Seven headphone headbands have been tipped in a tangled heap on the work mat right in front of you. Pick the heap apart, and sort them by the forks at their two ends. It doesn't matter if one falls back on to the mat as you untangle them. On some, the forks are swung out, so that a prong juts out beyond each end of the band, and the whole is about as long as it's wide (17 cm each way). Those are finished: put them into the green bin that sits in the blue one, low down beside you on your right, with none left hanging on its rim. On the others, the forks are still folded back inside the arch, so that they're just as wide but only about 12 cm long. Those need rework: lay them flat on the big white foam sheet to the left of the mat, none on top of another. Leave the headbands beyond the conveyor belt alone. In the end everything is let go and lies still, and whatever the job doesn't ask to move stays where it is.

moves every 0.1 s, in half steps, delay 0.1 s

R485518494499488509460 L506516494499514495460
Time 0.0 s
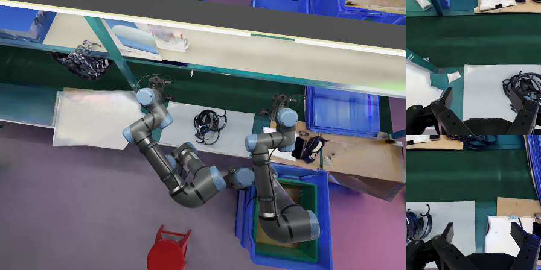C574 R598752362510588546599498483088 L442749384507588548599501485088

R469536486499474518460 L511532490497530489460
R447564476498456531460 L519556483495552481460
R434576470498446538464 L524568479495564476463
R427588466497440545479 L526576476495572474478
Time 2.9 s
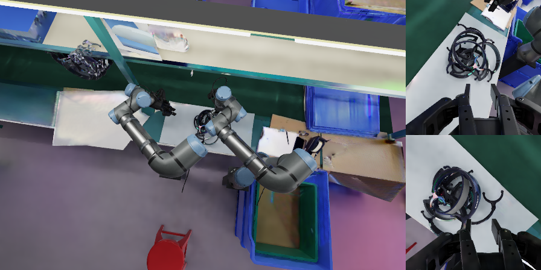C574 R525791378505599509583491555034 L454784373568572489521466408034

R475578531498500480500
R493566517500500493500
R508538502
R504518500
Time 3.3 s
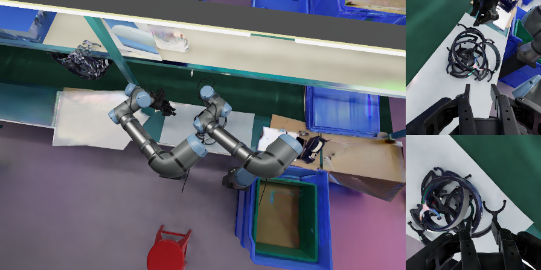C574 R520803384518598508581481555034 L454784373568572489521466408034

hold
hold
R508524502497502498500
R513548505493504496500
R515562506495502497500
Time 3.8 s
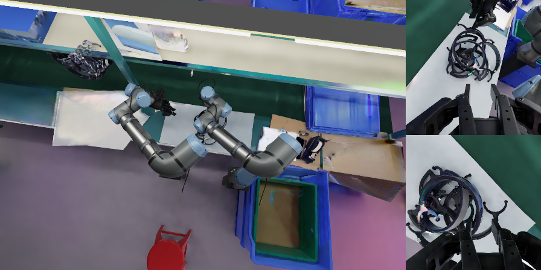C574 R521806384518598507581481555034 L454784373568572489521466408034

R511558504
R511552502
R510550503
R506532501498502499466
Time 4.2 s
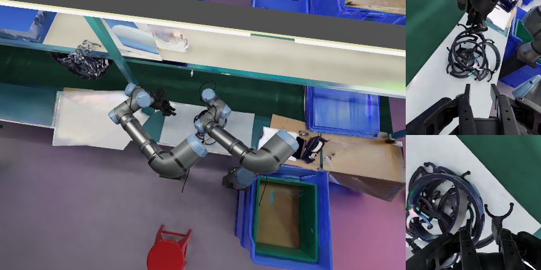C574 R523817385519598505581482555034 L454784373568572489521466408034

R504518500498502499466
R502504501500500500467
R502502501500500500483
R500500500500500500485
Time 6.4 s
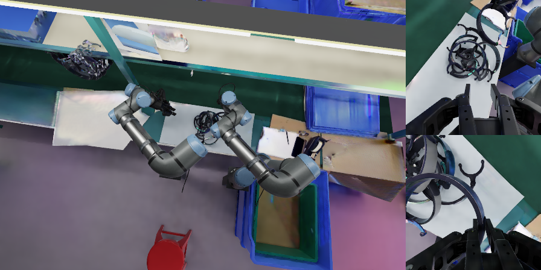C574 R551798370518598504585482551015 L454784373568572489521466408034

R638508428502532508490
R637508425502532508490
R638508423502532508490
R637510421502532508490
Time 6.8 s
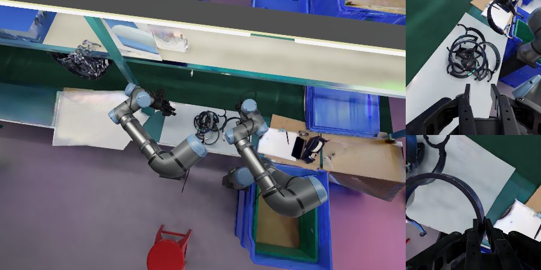C574 R575800357514599503593486533015 L454784373568572489521466408034

R634512414502532508490
R630516409504532509490
R621520401505532508490
R616524397505532508490
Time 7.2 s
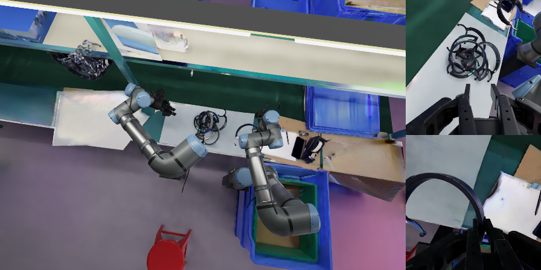C574 R599802341509600502599491513015 L454784373568572489521466408034

R608528387502532508490
R603532384502532508490
R591536377502532508490
R586538374505532508490
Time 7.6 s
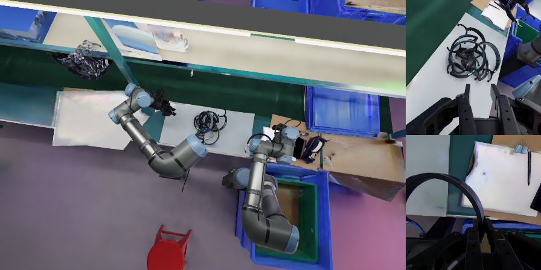C574 R619807320505600502600496492015 L454784373568572489521466408034

R578540367504532509490
R575544368502532508490
R567548366502532508490
R564550364502532508490
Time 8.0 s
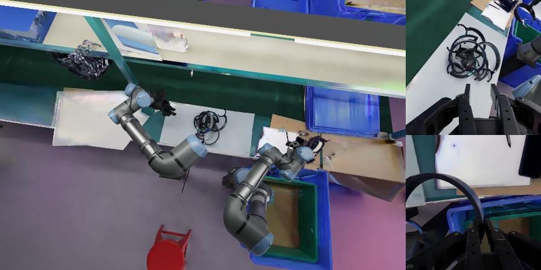C574 R634815297500600504596501472015 L454784373568572489521466408034

R557552360504532509490
R554554360504532509490
R547556361505532508490
R543558360503532506490
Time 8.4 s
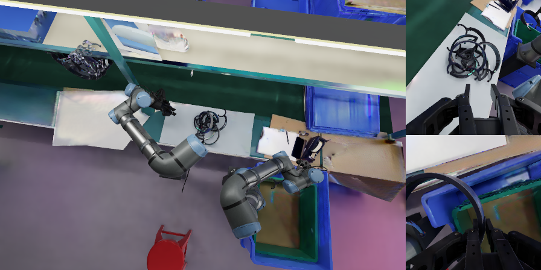C574 R644825271496600507588507453014 L454784373568572489521466408034

R534562360503532506490
R529564359502532508490
R522568360502530508490
R518570360502530508490
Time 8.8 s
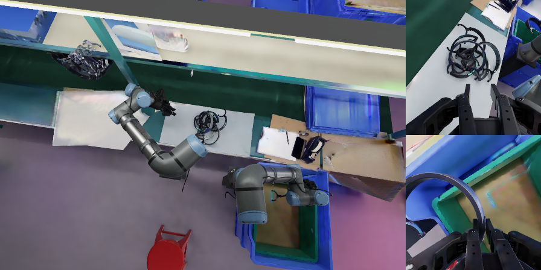C574 R650836245493599509576512436014 L454784373568572489521466408034

R514576362503530506490
R512582365503530506490
R512596377503528506490
R510606385503526506490
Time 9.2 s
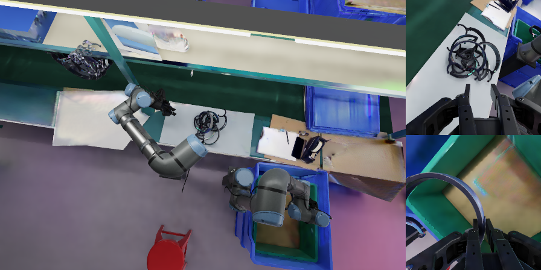C574 R653850220490599513562516423014 L454784373568572489521466408034

R508624403503522506490
R507634416501518505490
R506648446501512503490
R503652463501508503490
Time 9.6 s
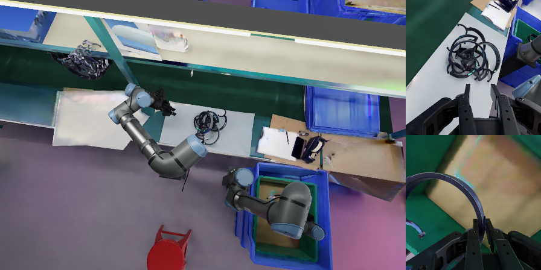C574 R654873203488598516551519416014 L454784373568572489521466408034

R499658486
R500658493
R500652500
R500642500
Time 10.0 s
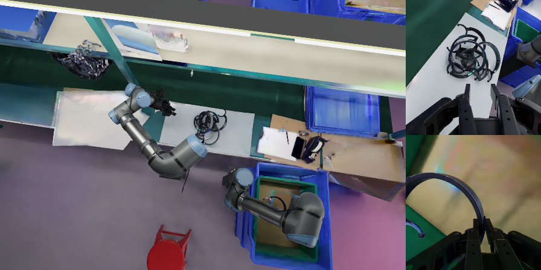C574 R655902200488598516548520415014 L454784373568572489521466408034

R500610500
R500584500
R500558500
R500552500
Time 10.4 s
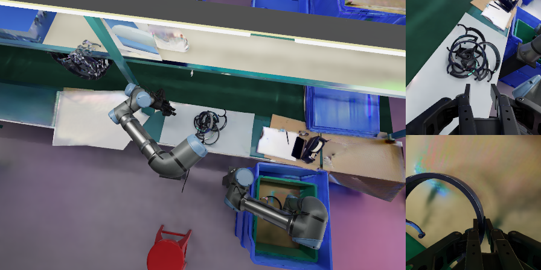C574 R655921200488598516548520415014 L454784373568572489521466408034

R500532500500500500520
R503518499501500498520
R500504500501500498520
R500502500500500500511
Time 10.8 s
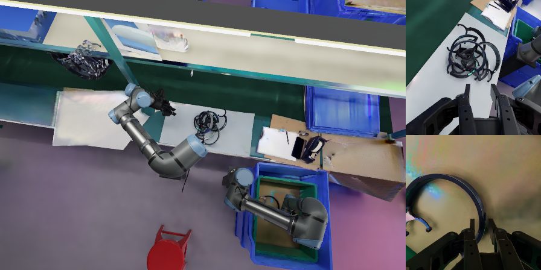C574 R655926200488598516548520415029 L454784373568572489521466408034

hold
hold
hold
hold
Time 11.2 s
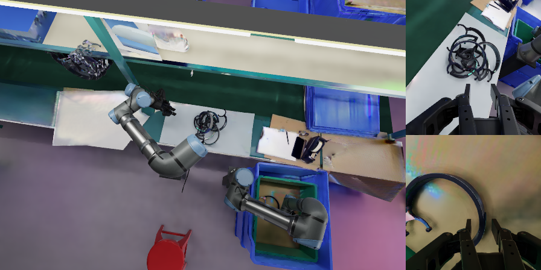C574 R654927200488598516548520415034 L454784373568572489521466408034

R505470496 L469496493501498494500
R508440491 L436490486504496486500
R508390491 L385484479506492478500
R502366492 L360480473506492474500
R499346497 L342478470508490470500
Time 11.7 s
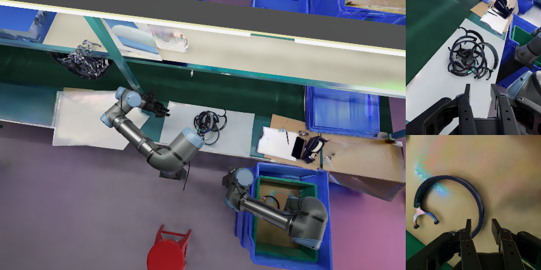C574 R656917199488598516548520415034 L445782371574567492520466408034

R498346499 L342476470508490470500
R499346502 L345476472508488470500
R500346504 L348478471508490470500
R497348521499496497500 L377484476507492476500
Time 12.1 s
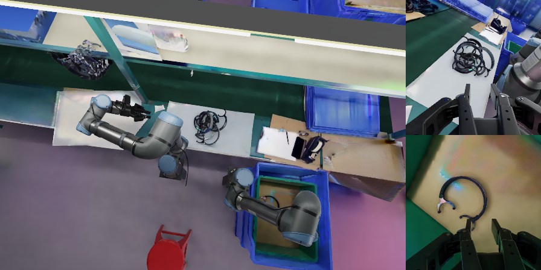C574 R656886199488598516548520415034 L412777365587550501520467408034

R493350535499494497500 L406488482506494482500
R489362563499490495500 L454494492502496492500
R487370578499488495500 L480496495
R483390604498482492500
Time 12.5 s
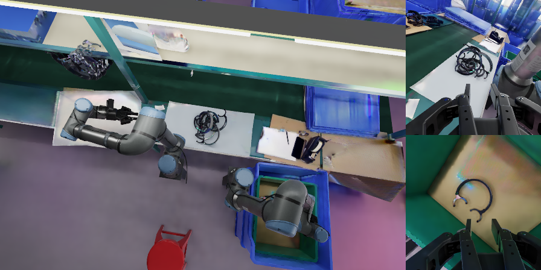C574 R654859206490598515552518417034 L397775362591541506520468407034

R481402614498480492500
R477422630497478489500
R477430635497478489500
R473440640497478489500
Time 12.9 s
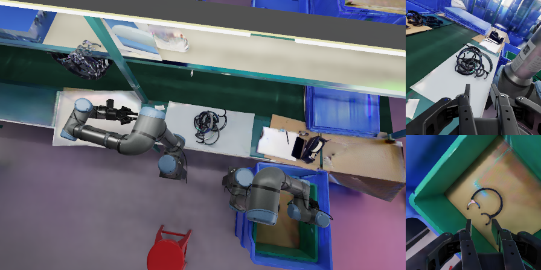C574 R651842228494599513564514424034 L397775362591541506520468407034

R473442640496478491500
R467444639497476489500
R463444638497476489500
R457446637497476489500
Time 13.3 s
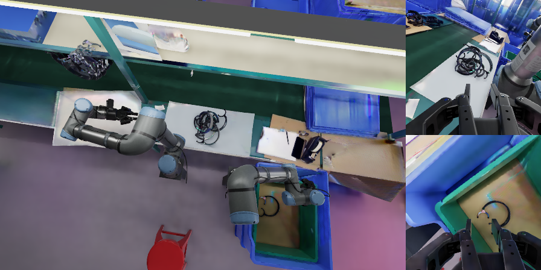C574 R646831253499599510575508434034 L397775362591541506520468407034

R452448637494478490500
R447450634495476488500
R444450632497476489500
R437452630497476489500
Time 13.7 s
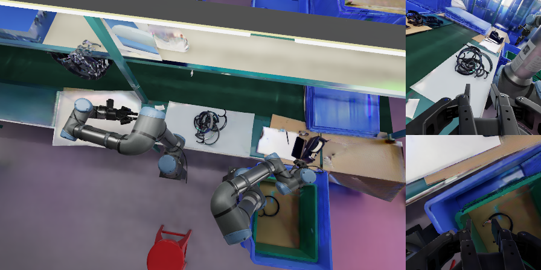C574 R637821278505600508584500446034 L397775362591541506520468407034

R434454628496478491500
R429454628497478489500
R426454626497476489500
R416458623497476489500
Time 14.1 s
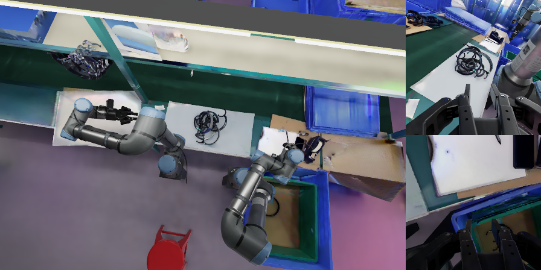C574 R625813302510599507591494459034 L397775362591541506520468407034

R411460619495476488500
R402466612497476489500
R397466609498476487500
R388474599497476489500
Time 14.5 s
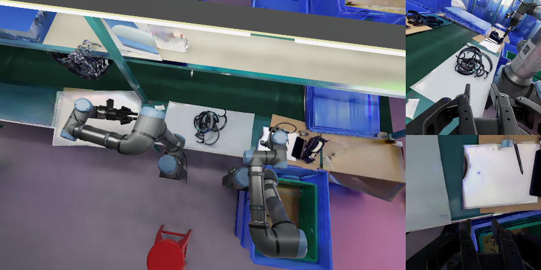C574 R608806323516598507596486474034 L397775362591541506520468407034

R383476596495476488500
R376482585495476488500
R369484581496476486500
R365490572497476489500
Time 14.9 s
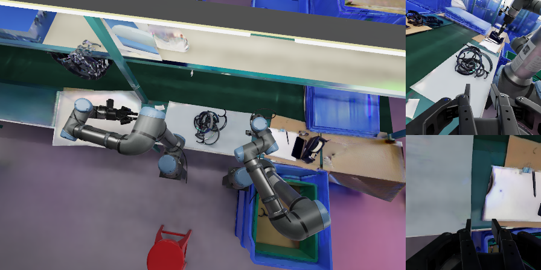C574 R587801341522597508597479489034 L397775362591541506520468407034

R361494567497476489500
R361496562497476489500
R360496561497476489500
R360496561497478489500
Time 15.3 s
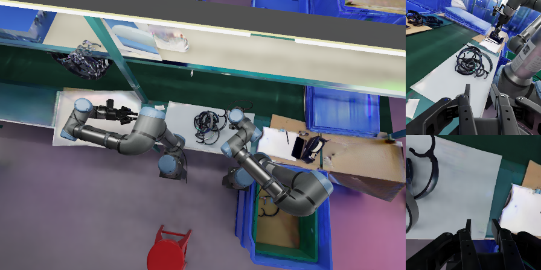C574 R564800351527596510596473503034 L397775362591541506520468407034

R358496560497478489500
R360496561497478489500
R360498561497476489500
R360502564497476489500
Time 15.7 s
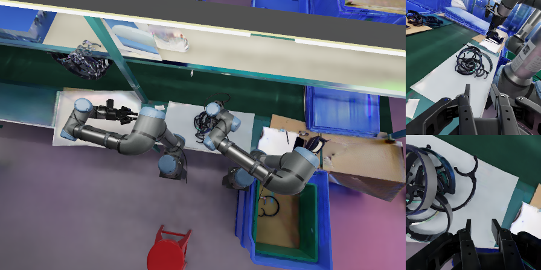C574 R535799364532594512592466519034 L397775362591541506520468407034

R359508566497476489500
R384532564497478489500
R406554561497480489500
R461566542499488495500
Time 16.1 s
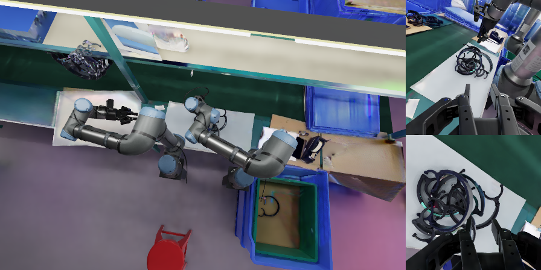C574 R512803376537592516586460533034 L397775362591541506520468407034

R497564524
R519540507
R508518502
hold
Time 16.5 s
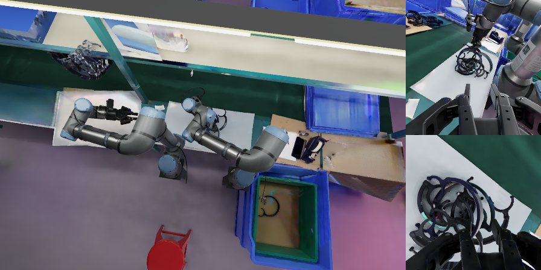C574 R510812380537591517584459536034 L397775362591541506520468407034

hold
R510520506498500499500
R520540514
R526554515497498498500
R523552511
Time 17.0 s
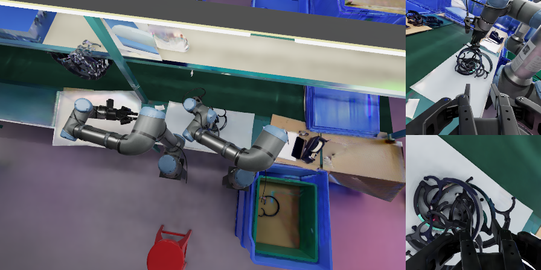C574 R512816381537591516584459536034 L397775362591541506520468407034

R521548508
R519546507
R513530505500500500466
R508516502500500500466
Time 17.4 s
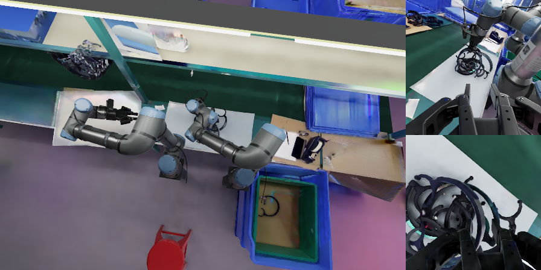C574 R515825383538591516583459537034 L397775362591541506520468407034

R504504500500500500467
R503504499501502498483
R502502501500502500488
R502502501500500500488
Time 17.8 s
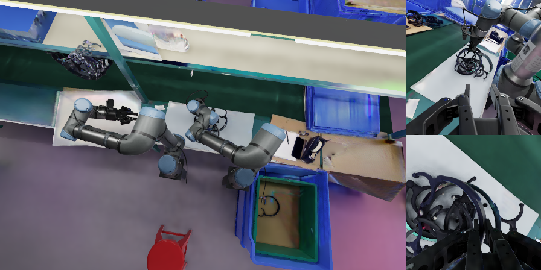C574 R516826383538591516583459537012 L397775362591541506520468407034

R521486492505510491488
R542472483510520483490
R564458475517528475490
R568452475519528476490
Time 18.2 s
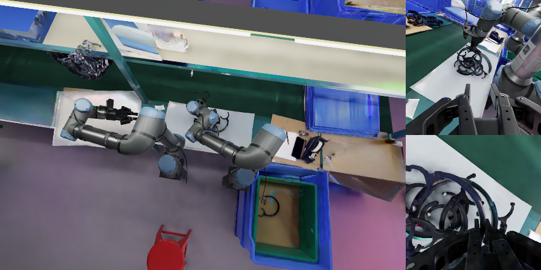C574 R521823381545588516583452529010 L397775362591541506520468407034

R570442476530518485492
R568436479536508493492
R560434482538494511493
R552436486532488524493
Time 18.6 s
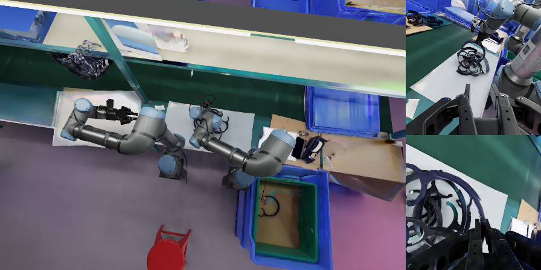C574 R533813377554580527581442511008 L397775362591541506520468407034

R548446489516490544493
R545452494500494556493
R541462497483500564493
R537466496478500566493
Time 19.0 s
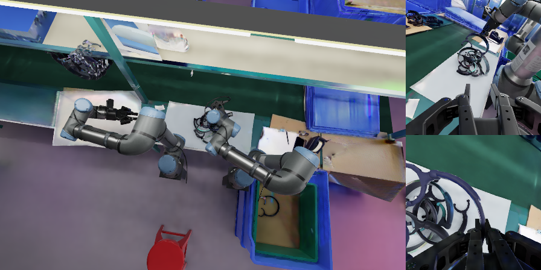C574 R542803375529589535593466511008 L397775362591541506520468407034

R529476498480500553493
R522480499486500540493
R509490501493500519493
R504494500497500510493
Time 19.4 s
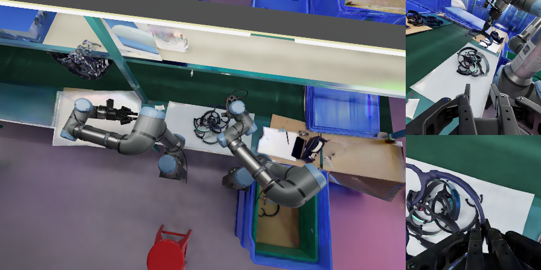C574 R546799375499597524599498513008 L397775362591541506520468407034

hold
hold
hold
hold
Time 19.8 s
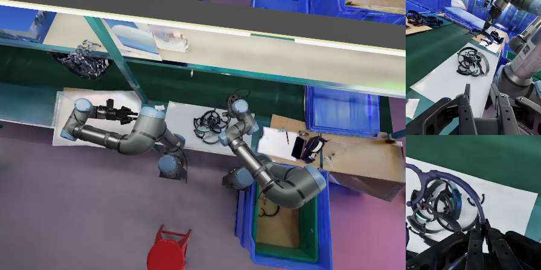C574 R547799375497597524599500514008 L397775362591541506520468407034

R527500486
R554502471
R595504445
R616506433500496500493
R633506423
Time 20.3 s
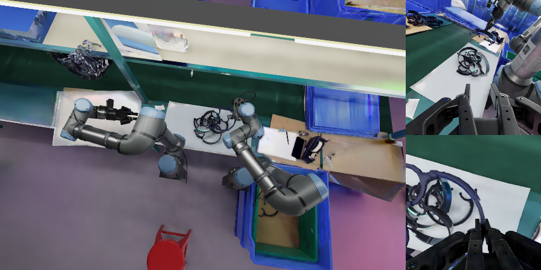C574 R558799368497597524599500514008 L397775362591541506520468407034

R633508423500494500493
R633508420
R631510419497496501493
R628514413
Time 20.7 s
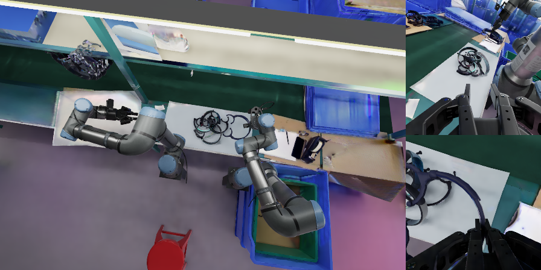C574 R582800354496597524599500517008 L397775362591541506520468407034

R624518408497496501493
R617522399
R613524395500494500493
R604528387
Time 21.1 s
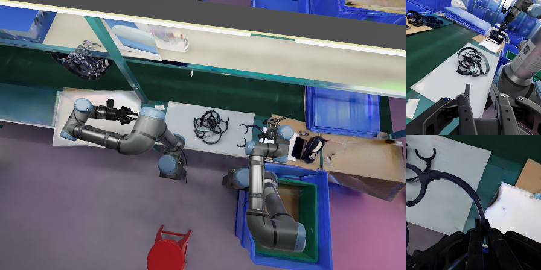C574 R605803337495597523598501519008 L397775362591541506520468407034

R598530384499494502493
R588536378
R585538376
R576542371500496500493
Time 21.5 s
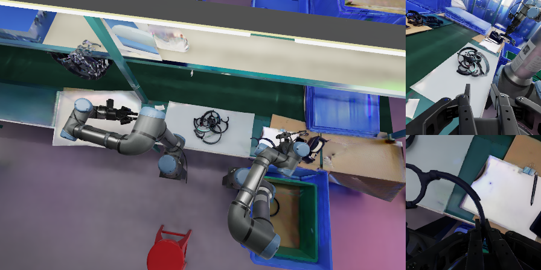C574 R623808316494597522598501521008 L397775362591541506520468407034

R573542371
R566546367499494502493
R564546368
R560546366499496502493
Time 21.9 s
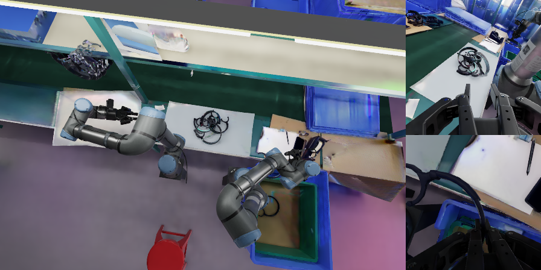C574 R636816292493597522597502524008 L397775362591541506520468407034

R558546365
R555548363500496500493
R551550363500496500493
R546552362498494499493
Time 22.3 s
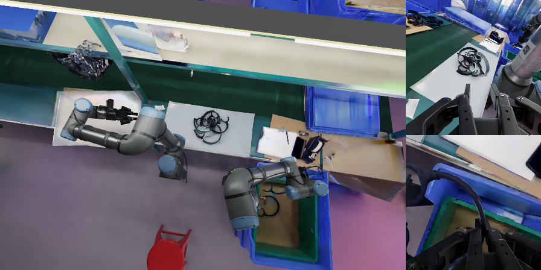C574 R646825267492597521597502526008 L397775362591541506520468407034

R543552360
R536552359499496502493
R533554357
R530556358499496502493
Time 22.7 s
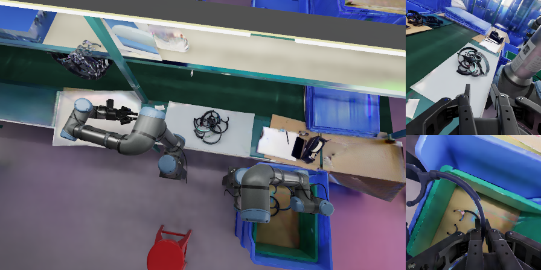C574 R654834242492598521596502528008 L397775362591541506520468407034

R530556358
R528556358500496500493
R528556358500496500493
R525566362
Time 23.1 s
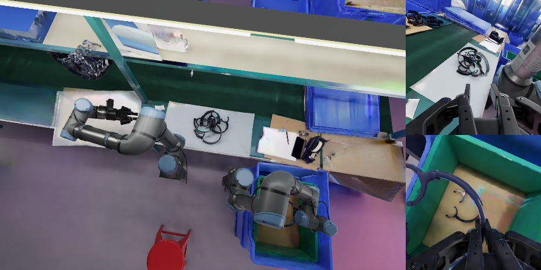C574 R660844216491598520595503530008 L397775362591541506520468407034

R527574367499496502493
R523592379
R522602388500496500493
R516622410
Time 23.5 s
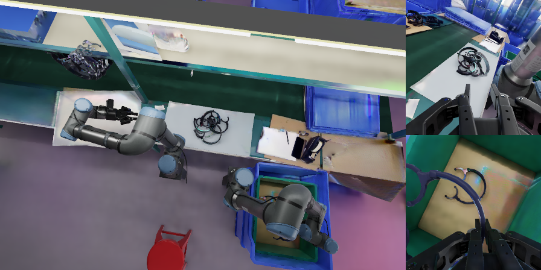C574 R664859192490598519595503532008 L397775362591541506520468407034

R514632425
R507646453499498502493
R504650470
R501656491
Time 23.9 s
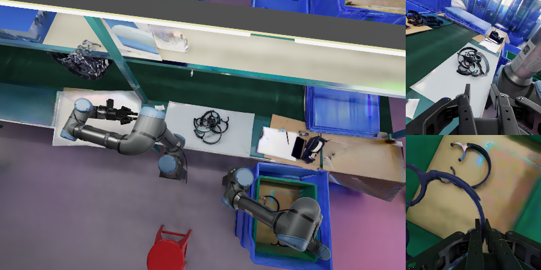C574 R667883180490598519594503534008 L397775362591541506520468407034

R500656496
R498646499
R498636499
R497604501
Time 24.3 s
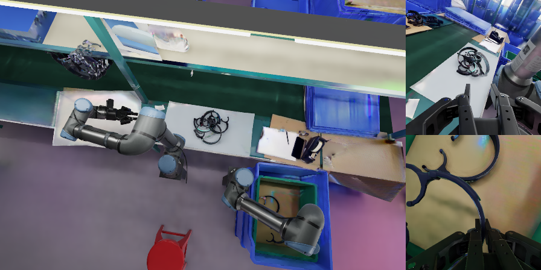C574 R667910179490598519594503534008 L397775362591541506520468407034

R499580502
R499556502
R499550502
R499532502500500500527
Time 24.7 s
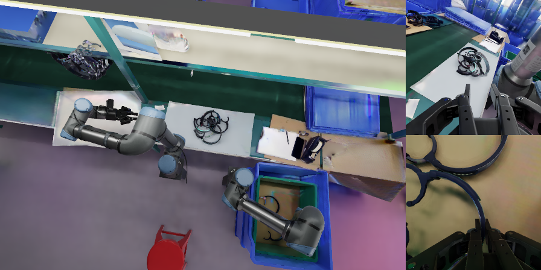C574 R667925179490598519594503534008 L397775362591541506520468407034

R500518500500500500527
R500506500500500500527
R499502502500500500515
hold
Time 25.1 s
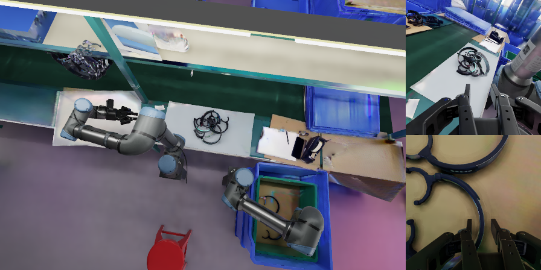C574 R667928179490598519594503534034 L397775362591541506520468407034

hold
hold
hold
R503470495
R506438490
